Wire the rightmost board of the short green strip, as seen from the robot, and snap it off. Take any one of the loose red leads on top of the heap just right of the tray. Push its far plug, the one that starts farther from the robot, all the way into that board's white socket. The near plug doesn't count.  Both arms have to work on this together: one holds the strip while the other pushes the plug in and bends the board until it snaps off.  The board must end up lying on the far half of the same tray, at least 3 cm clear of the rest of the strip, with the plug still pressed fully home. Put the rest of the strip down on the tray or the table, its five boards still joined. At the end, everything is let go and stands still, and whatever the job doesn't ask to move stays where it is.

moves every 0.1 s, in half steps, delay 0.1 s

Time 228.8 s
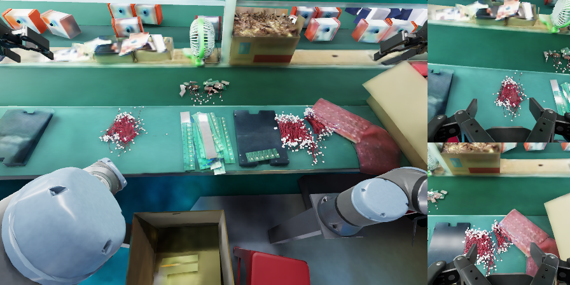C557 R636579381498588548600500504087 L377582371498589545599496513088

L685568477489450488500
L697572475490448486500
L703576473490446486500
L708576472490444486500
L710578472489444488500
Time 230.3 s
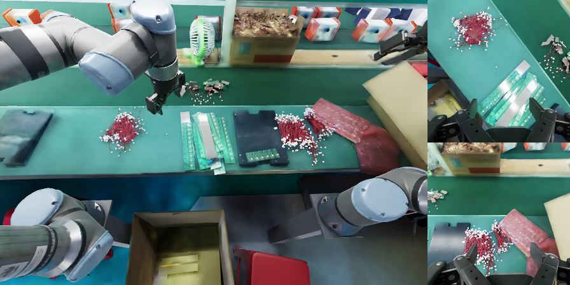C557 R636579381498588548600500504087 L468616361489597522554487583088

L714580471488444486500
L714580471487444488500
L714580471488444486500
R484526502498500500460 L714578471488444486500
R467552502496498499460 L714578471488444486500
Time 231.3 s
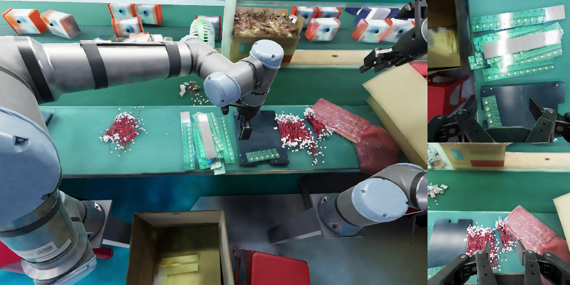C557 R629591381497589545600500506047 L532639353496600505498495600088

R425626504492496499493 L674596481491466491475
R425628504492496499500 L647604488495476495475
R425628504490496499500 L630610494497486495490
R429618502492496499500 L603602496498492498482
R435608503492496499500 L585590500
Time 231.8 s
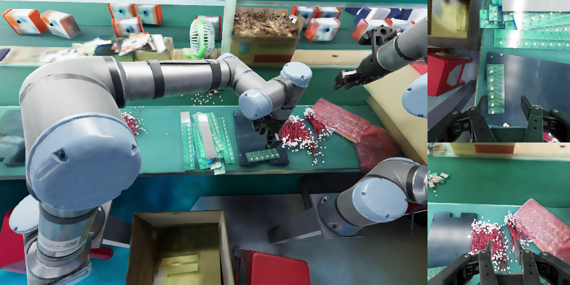C557 R618610382497591541600500508040 L556654351500600500481500598064

R453578502494498499500 L557564500
R470552500 L536542499
R484530500 L520522499
R492516501 L512512500
R496508499 L506506499
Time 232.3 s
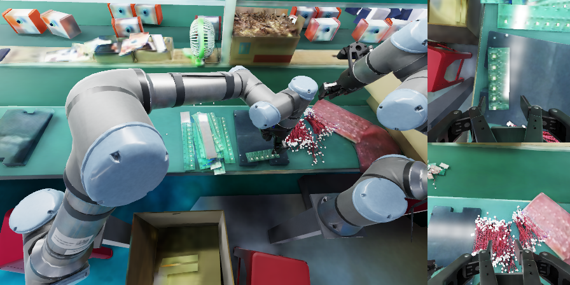C557 R611621382497592538600500509040 L565663351500600500479500598063

R498504500 L504502499
hold
hold
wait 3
L500508500500500500492
L502516498500500500492
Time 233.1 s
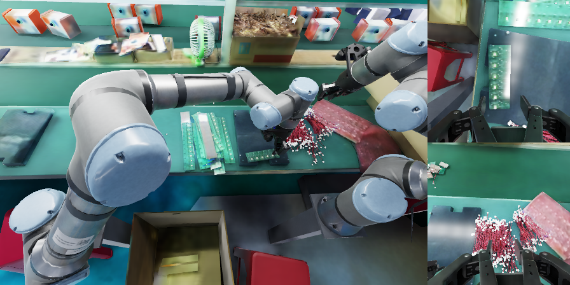C557 R611622382497592538600500509040 L566664351500600500479500598063

L503524496500500500492
L503532494
L503534494500502502495
L505532495
L505530497
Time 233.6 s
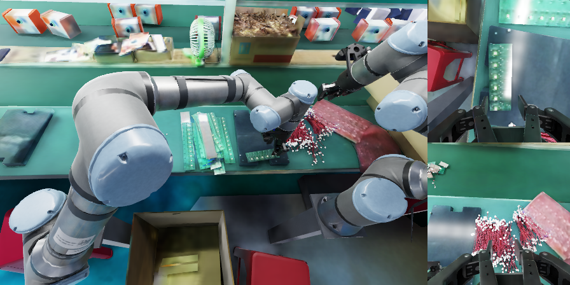C557 R611622382497592538600500509040 L566666350500600500480500598055

L503528496
L502526498
L502522498
L500522498
L500520498
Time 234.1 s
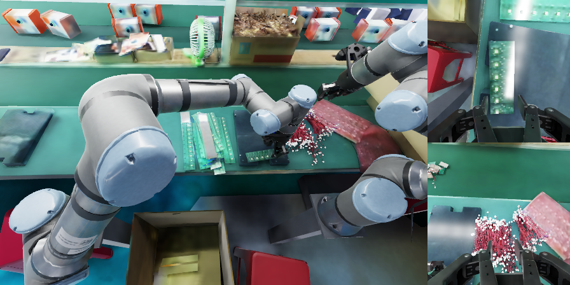C557 R611622382497592538600500509040 L567670350500600500480500598055

L500518500
L498518500
L498516500
L498516500
L498514500
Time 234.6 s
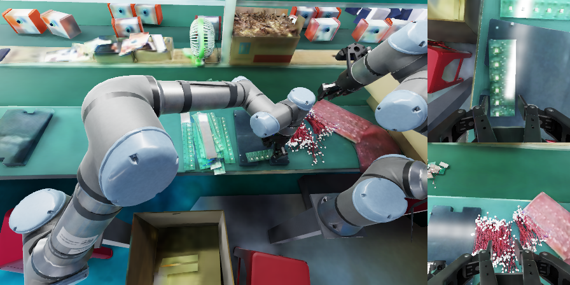C557 R611622382497592538600500509040 L567672350500600500480500598055

L500514500
L500512500
L500512500
L498512500
L498512500
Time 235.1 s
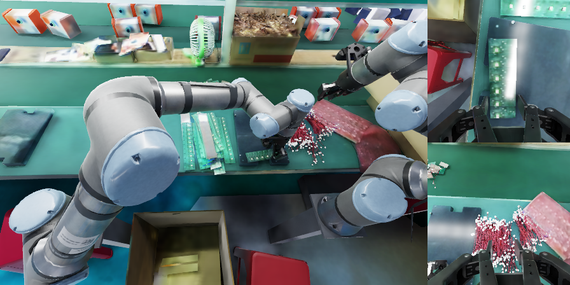C557 R611622382497592538600500509040 L567673350500600500480500598055

L498512500
L498512500
L498512500
L498512500
L498510500
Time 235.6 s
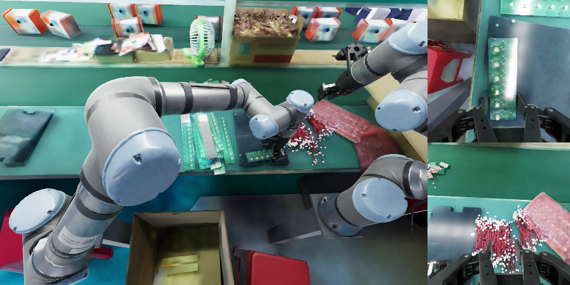C557 R611622382497592538600500509040 L567674350500600500480500598055

L498508500
L498508500
L498506500
L498506500
hold
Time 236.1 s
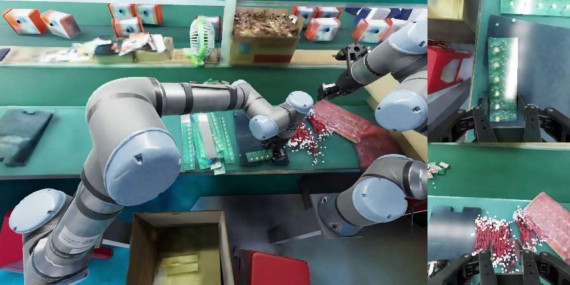C557 R611622382497592538600500509040 L567675350500600500480500598055

hold
hold
hold
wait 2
L502498500500500500460
L502498500500500500460
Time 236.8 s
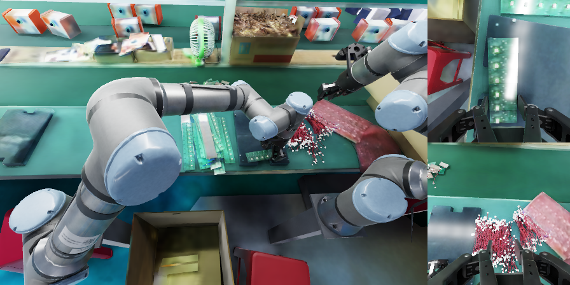C557 R611622382497592538600500509040 L567676350499600500480500598055

L502498500500500500460
hold
L500494500500500500460
L500494500500500498460
L500494500500500498460
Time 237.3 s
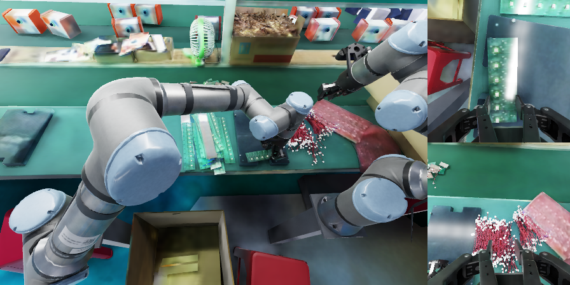C557 R611622382497592538600500509040 L567676350499600500480500598046

L500494500
L500494500
L500494500
L500496502
L500496502
hold
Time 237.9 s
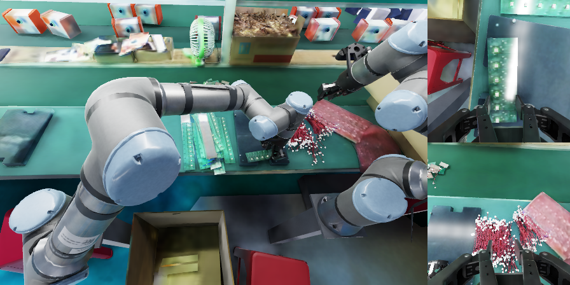C557 R611622382497592538600500509040 L567675349500600500480500598047

R492514501500498500471 L500484502
R484530502498498500471 L500472502
R467558502496498499471 L495460509500502500490
R453582504 L491452521500504498490
R441606504494496499485 L475454549505510495490
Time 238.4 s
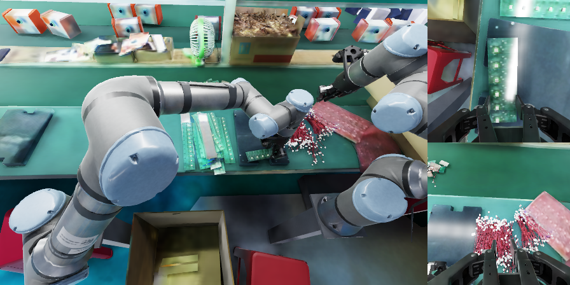C557 R609625382497593538600500510019 L566672350500600500481500598047

R431622505492496499500 L462458573507514491490
R427634504492496499500 L449462596510520487490
R423640502492496499500 L441466609510522485490
R429638500494496499500 L435466618512524484490
R436634499 L433468620512524484490
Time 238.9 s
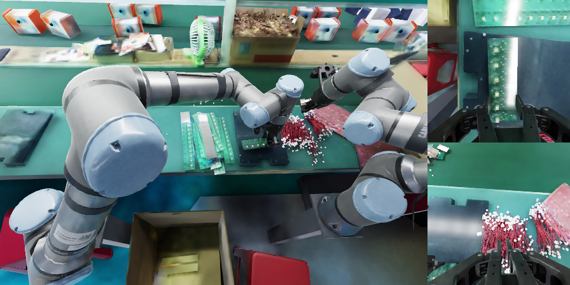C557 R599643383496594534599500512011 L561666361506600504488497599047

R450614497 L439472609510522485490
R460596497 L446476598510520487490
R474566498 L462484570507514491490
R486540498 L476490545505508495490
R492522499 L487494524502504498490
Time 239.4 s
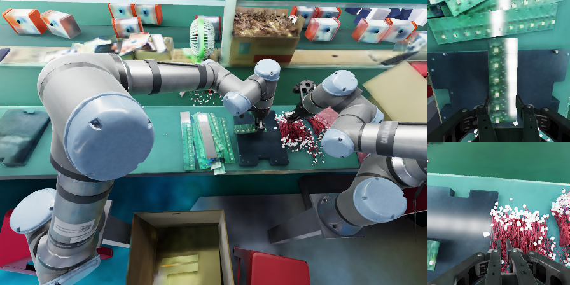C557 R592659383496594533599500513011 L552662376514599508499492600047

R496510499 L492498511
R498506500 L497500506
hold
hold
hold
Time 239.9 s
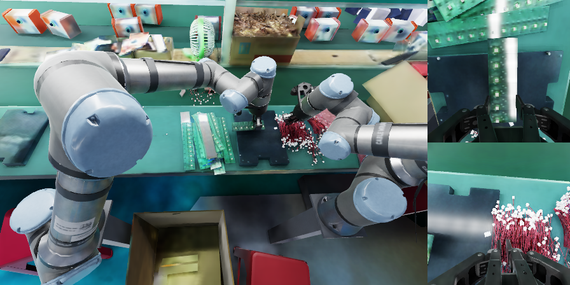C557 R591661383496594533599500513011 L551661378514599508500492600047

hold
hold
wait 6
R500516502
R497536504500502500500
R495550503
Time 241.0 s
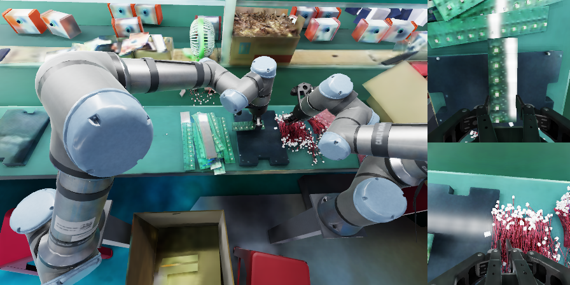C557 R591662383496594533599500513011 L551661379514599508500492600047

R497558504
R498554502
R498548502
R500538500
R500528500
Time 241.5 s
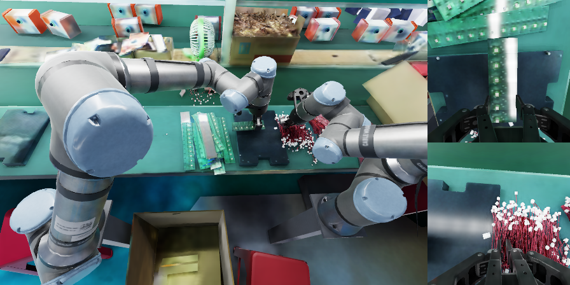C557 R590669383496594533599500512011 L551661379514599508500492600046

R500518500
R500512500
R500506500
hold
hold
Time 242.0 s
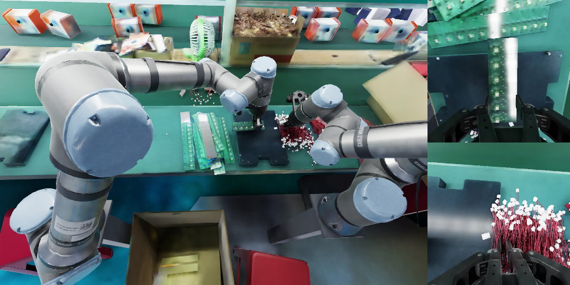C557 R590672384496594533599500512011 L551661379514599508500492600046

hold
hold
hold
R500500500500500500489
R500500500500500500489
R500500500500500500489
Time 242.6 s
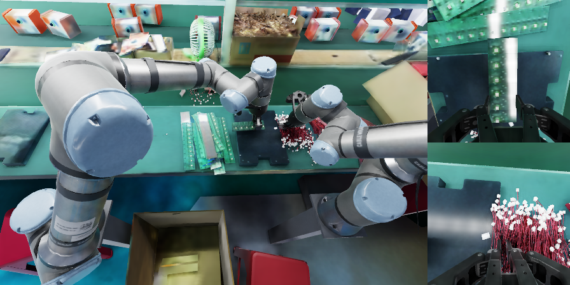C557 R590672384497594533599500512011 L551661379514599508500492600046

hold
hold
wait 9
R500484500
R500466500
R498452498498494500500
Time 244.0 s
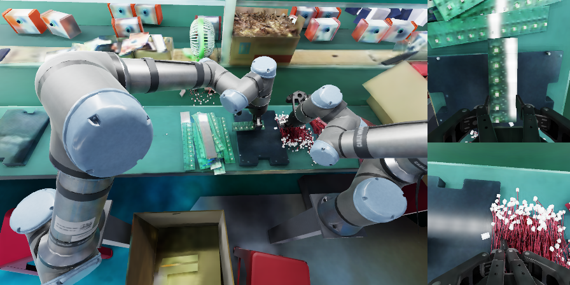C557 R590672383497594533599499512001 L551661379514599508500492600047

R494440499500486500500
R491448495498468498500
R487456492499450496500
R484466488499434494500
R482472485497422492500
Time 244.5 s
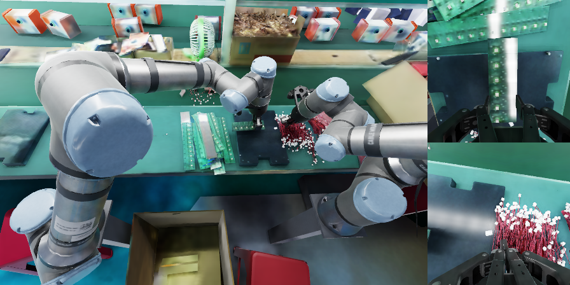C557 R590665383494595531597498523001 L551661379514599508500492600047

R480474483497414492500
R480476483497410490500
R478476483497408490500
R478476483499408490500
R478476483499408490500
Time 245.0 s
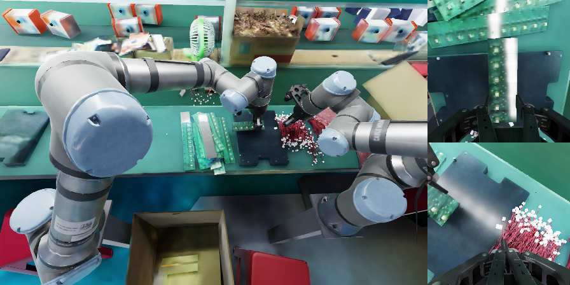C557 R587661380487596525578495563001 L551661379514599508500492600047

R478476483499408492500
R478476483497408492500
R478476483497408492500
R480476483497410492500
R480478483497412492500
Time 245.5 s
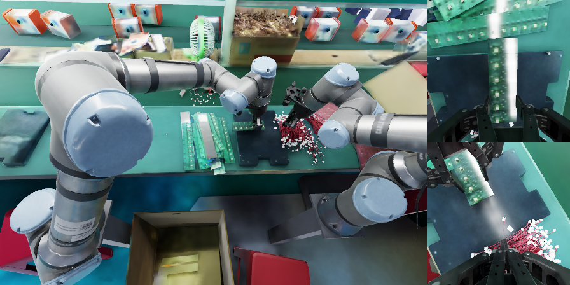C557 R584658377482597516540492592001 L551661379514599508500492600047

R474482484499424492500
R467488487499436494500
R459496492499456496500
R450502495500472498500
R460504499500484498500
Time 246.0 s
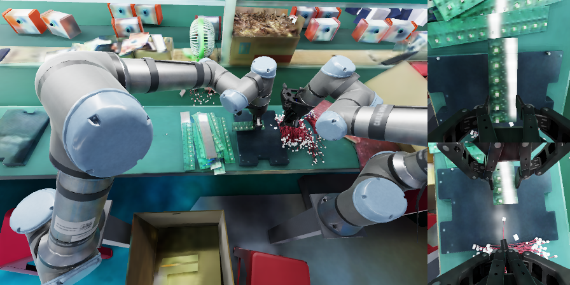C557 R579656375481598508503493600001 L551661379514599508500492600047

R470502500500492500500
R482500502
R490498503
R494498503
R496498501
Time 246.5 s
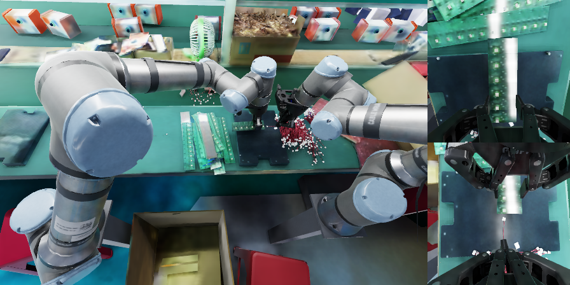C557 R575657375481598507498493600001 L551661379514599508500492600047

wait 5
R500502500
R498502498500504500500
R496504497
R496504497
R496504497
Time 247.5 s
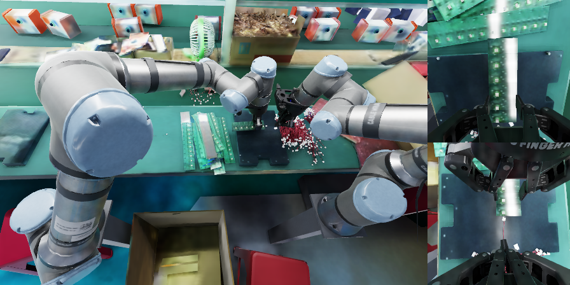C557 R575656375480598507499493600001 L551661379514599508500492600047

R496504499
R494504499
R494504499
R494504499
R494502499
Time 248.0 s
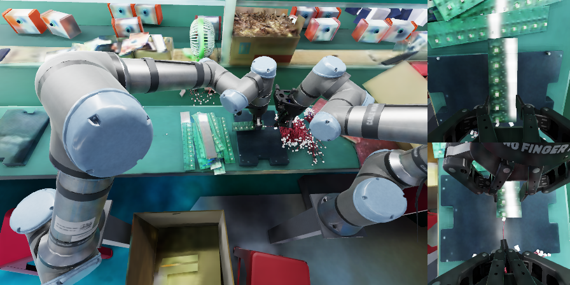C557 R574657375481598507500493600001 L551661379514599508500492600047

R494502499
R492500501
R492500501
R492500501
R494500501
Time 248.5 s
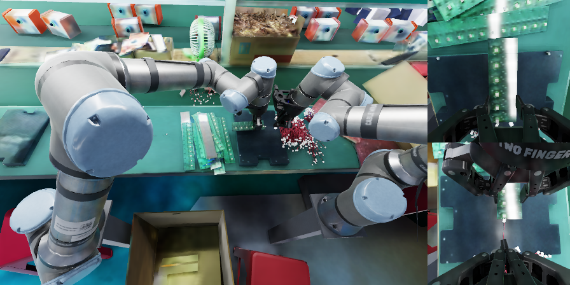C557 R573657374481598507500493600001 L551661379514599508500492600047

R496500501
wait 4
R502500500
R504500499
R506498499
R508498499
R508498499
R508500497
R506500497
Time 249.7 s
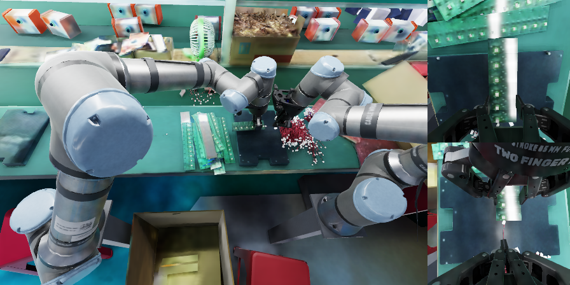C557 R572657375481598507500493600001 L551661379514599508500492600047

R506500497
R504500499
R504502499
R504502499
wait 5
R498498500500500502500
hold
R496498501
R494498501
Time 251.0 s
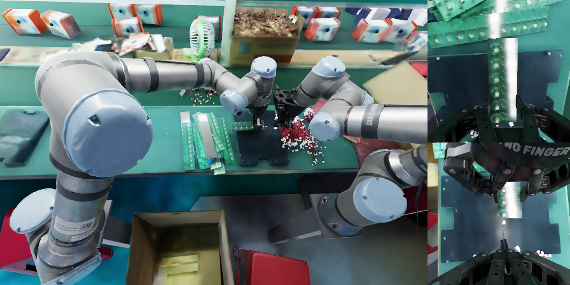C557 R573657374480598507500493600001 L551661379514599508500492600047

R494500501
R494500501
R492500501
R492502501
R490500501
R490502501
R490500501
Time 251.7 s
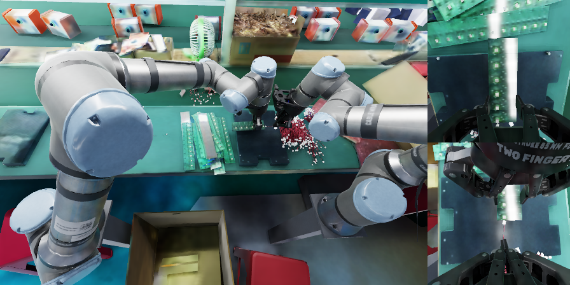C557 R572657374480598507500493600001 L551661379514599508500492600047

R490500503
R490500503
R490500503
R492500501
R494500501
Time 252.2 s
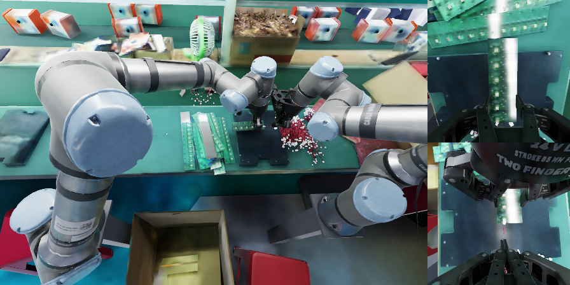C557 R571657374480598507500493600001 L551661379514599508500492600047

hold
hold
hold
hold
R496500501
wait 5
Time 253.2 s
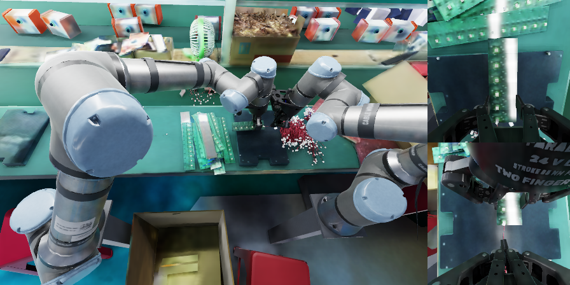C557 R570657375480598507500493600001 L551661379514599508500492600047

hold
R502502500500500502526
R502502500500500502526
R502502500500500502526
R502502498500500500526
R502502498500500500512
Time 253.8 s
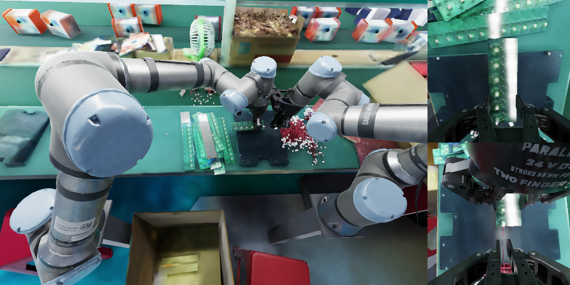C557 R570657375479598507500493600021 L551661379514599508500492600047

hold
hold
hold
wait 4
R496500501499500506536
R493502505498498512536
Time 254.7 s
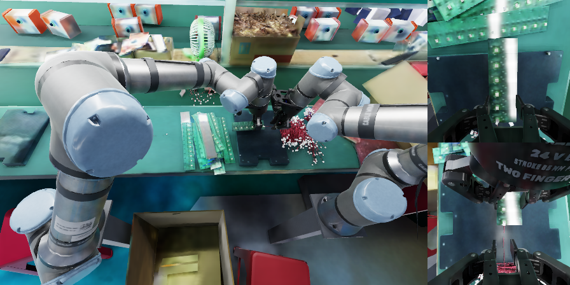C557 R570657375479598507500493600027 L551661379514599508500492600047

R489504507499498520536
R487508508499498524535
R485508508500498528522
R485508510500498530506
R485508510500498532500
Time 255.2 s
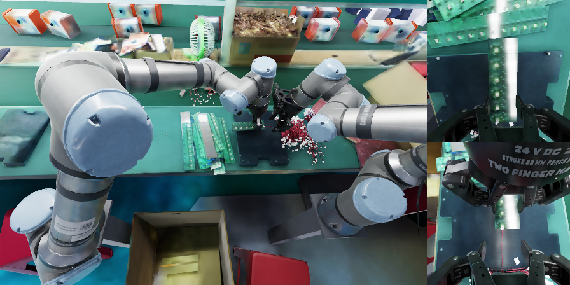C557 R568657376469595507500493600062 L551661379514599508500492600047

R485508510500498532500
R485508510499498534500
R483508510501498534500
R475510509500498528500
R465512507501498522500
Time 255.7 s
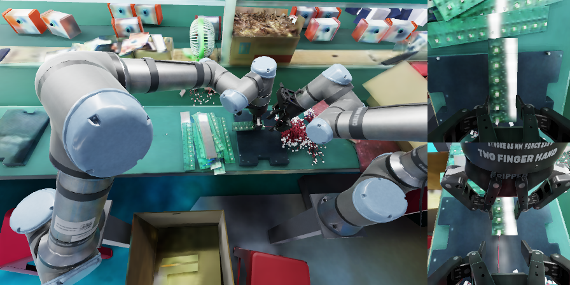C557 R566658377453588507500493600062 L551661379514599508500492600047

R459512504500500514500
R457512502499500508500
R464510501
R472508500
R482504502
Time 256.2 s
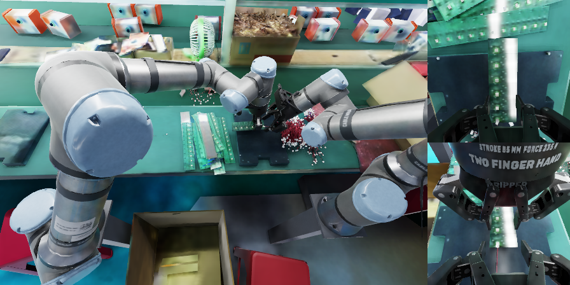C557 R560660378447585506500493600062 L551661379514599508500492600047

R488504500
R494502501
hold
hold
hold
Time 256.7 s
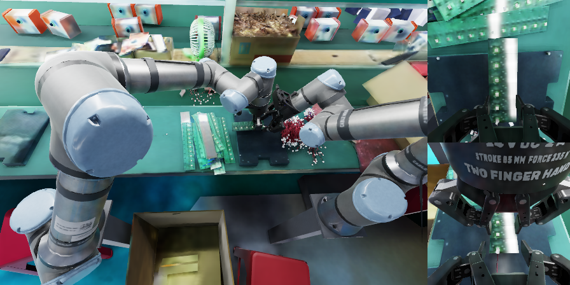C557 R558660378447584506500493600062 L551661379514599508500492600047

hold
R500500500500500500460
R500500500500500500460
R500500500500500500460
hold
R500500500500500500460
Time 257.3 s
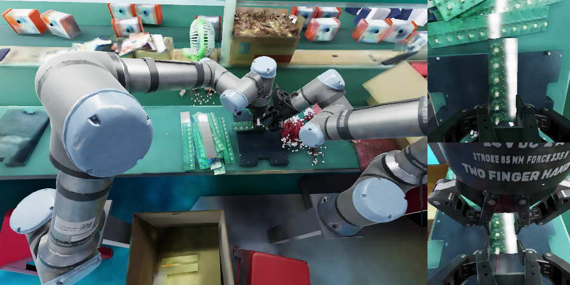C557 R558660378447584506500493600047 L551661379514599508500492600047

R500500500500500500460
R500500500500500500460
R500500500500500500460
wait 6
R500500500501500506490
R500502500500498512490
R500502500502498518490
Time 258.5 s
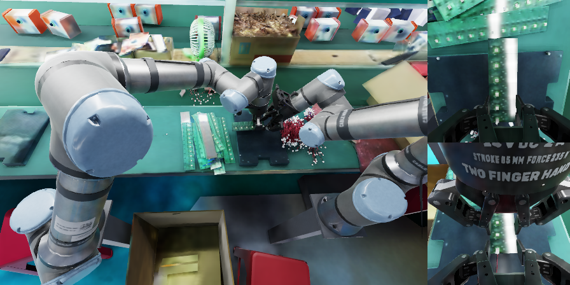C557 R558660378446584506500493600047 L551661379514599508500492600047

R502502500501498522490
R502502500500498526490
R504502499500498528490
R506504499500498532490
R506504499501498536490
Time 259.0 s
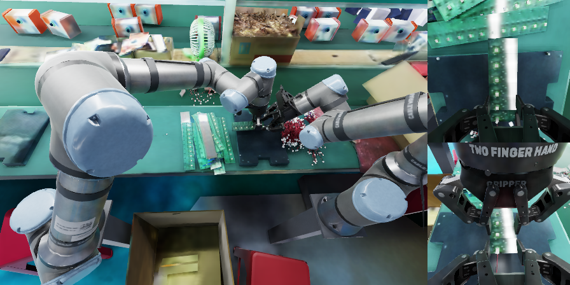C557 R558661378437577506500493600047 L551661379514599508500492600047

R508504499501498536490
R508504499501498536490
R510504499500498526490
R512504500500498518490
R512502500499498510490
